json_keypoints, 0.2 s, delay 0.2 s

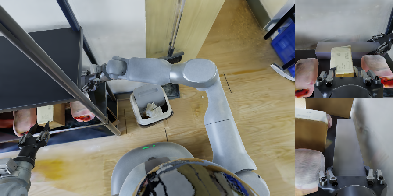R 560 328 486, 16 81 -56, 98 -5 21, 67. L 343 440 588, 86 -1 -51, -1 -100 0, 45. Camera 122 32 1252, 36 -7 -93, -19 -98 0
{"right": {"points": [540.3, 231.0, 553.2, 517.0, 330.3, 476.3, 602.3, 326.1, 494.7]}, "left": {"points": [239.1, 440.4, 648.7, 342.4, 407.1, 587.9, 342.9, 472.2, 588.1]}}

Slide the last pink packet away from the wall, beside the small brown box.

{"right": {"points": [539.2, 230.6, 552.9, 503.2, 330.0, 472.5, 614.5, 324.5, 496.6]}, "left": {"points": [239.1, 440.5, 648.6, 342.4, 407.5, 587.9, 342.9, 472.2, 588.0]}}
